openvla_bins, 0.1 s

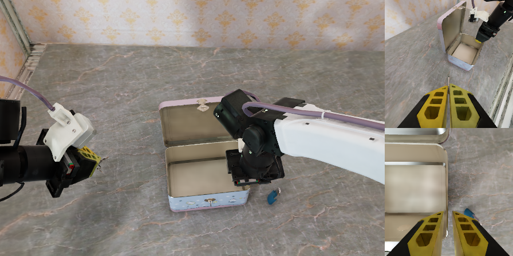R 117 105 725, 1 44 90, 99 -10 4, 11. L -180 58 630, 64 2 76, 59 62 -51, 0. Camera 697, -2 -62 -78

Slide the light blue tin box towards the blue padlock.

127 128 126 126 128 128 62 128 128 128 128 128 128 0
